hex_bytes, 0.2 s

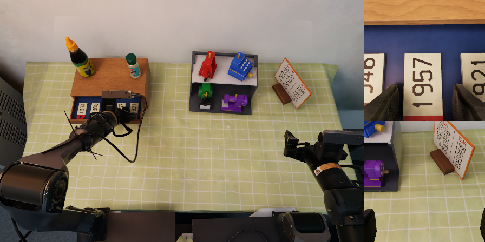R 323 618 226, 5 57 82, 100 1 -7, 83. L -229 776 380, 1 80 59, 100 0 -2, 41. Camera 861, -1 91 40, 100 1 0

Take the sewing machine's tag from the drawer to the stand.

8008008008008008002C58088077F87F47FE7FCA17
